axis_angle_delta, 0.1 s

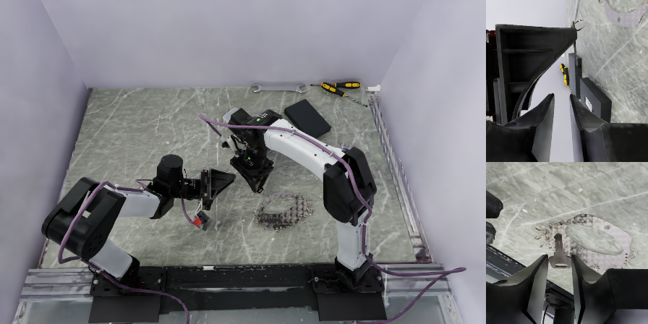R 253 -53 111, -4 15 -99, 72 -68 -13, 25. L 258 23 129, 3 -98 -21, -6 20 -98, 17. Camera -178 11 957, 52 -3 -86, -2 -100 2

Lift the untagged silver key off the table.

right position: -0.1 1.2 2.7; rotation: 0.79 -0.60 -0.13 4.4; gripper: 1.4
left position: 0.0 -0.2 0.5; rotation: -0.34 -0.66 -0.67 1.5; gripper: 1.6
